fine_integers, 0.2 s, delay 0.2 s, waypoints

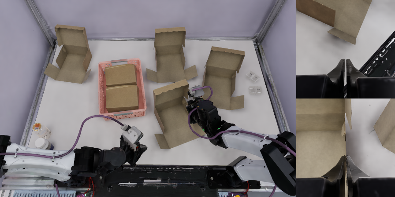R 287 -149 64, 82 30 -49, 36 -93 2, 2. L 96 47 117, 60 -70 -38, -70 -69 18, 2. Camera -175 11 956, 50 2 -87, 1 -100 -2
28675,-14898,6416,-25309,-4860,-14877,238,9584,4670,11744,21049,-7270,12870,221

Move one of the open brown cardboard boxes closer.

28515,-15056,6435,-25402,-4832,-14827,3038,9584,4670,11745,21037,-7167,12809,274
